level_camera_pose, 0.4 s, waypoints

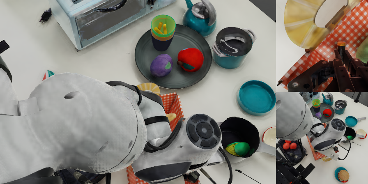R 90 922 231, -9 100 4, -80 -9 60, 13. Camera 960, 0 89 45, 100 0 0
R522731308491600504420491560013

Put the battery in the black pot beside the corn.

R522706307490599503420490560000
